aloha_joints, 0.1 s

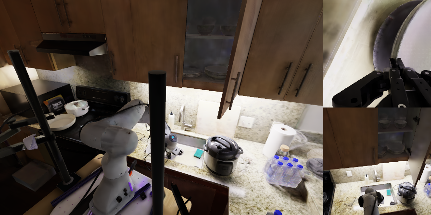R joints 11 87 -7 -75 94 160 -27, 616 25 92, 28 26 -92, 72 57 39, 5. Camera -332 -444 1182, 77 43 -48, 49 -87 0
[0.184, 1.511, -0.124, -1.302, 1.646, 2.793, -0.468, 0.05]

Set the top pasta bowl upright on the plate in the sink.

[0.240, 1.603, -0.179, -1.209, 1.544, 2.811, -0.296, 0.00]
